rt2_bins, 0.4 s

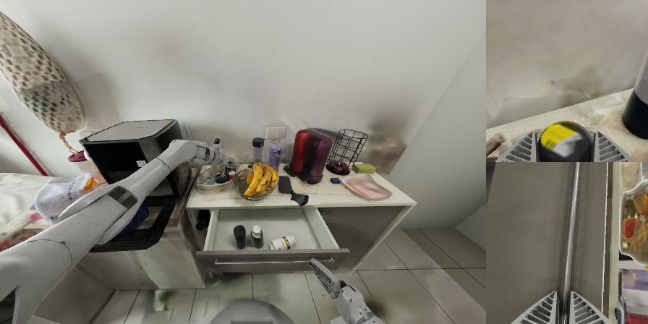R 312 -239 -34, 91 33 -26, 25 9 97, 9. L 805 120 149, 76 -28 -59, -34 -94 1, 53. Base. Camera 57 26 605, 85 1 -53, 0 -100 -2

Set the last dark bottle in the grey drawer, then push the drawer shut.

0 128 128 128 128 128 128 255 128 130 141 130 129 130 231 128 128 128
